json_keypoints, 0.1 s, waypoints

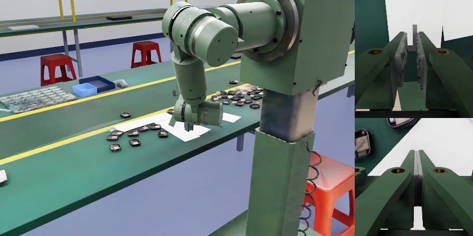R 450 107 20, 8 46 -88, 66 -69 -30, 0. L 331 125 49, -1 0 -100, -8 -100 0, 10. Camera -527 918 584, 70 -60 -39, -65 -76 0
{"right": {"points": [440.7, 51.3, 125.7, 443.8, 113.6, 22.7, 457.1, 99.9, 16.8]}, "left": {"points": [331.6, 124.6, 169.5, 329.5, 109.8, 49.5, 332.0, 139.6, 49.5]}}

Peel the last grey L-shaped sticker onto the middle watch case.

{"right": {"points": [440.0, 51.4, 125.7, 443.3, 114.2, 23.0, 456.5, 100.5, 17.0]}, "left": {"points": [340.2, 143.5, 182.5, 338.5, 129.7, 62.6, 340.9, 156.3, 62.5]}}
